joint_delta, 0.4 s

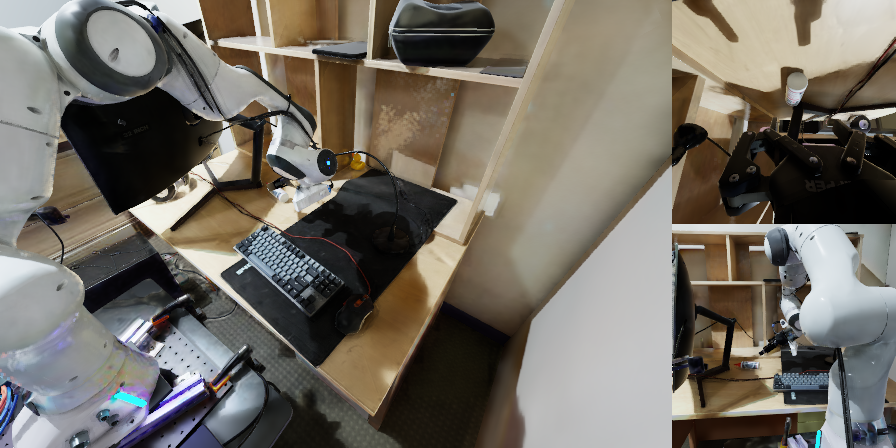R joints 20 40 -21 -105 90 117 -137, 669 186 105, 23 79 -57, -96 26 -2, 88. Camera 95 -466 626, 62 44 -65, 58 -82 -1

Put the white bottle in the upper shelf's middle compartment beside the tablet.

R499513499517490499507499
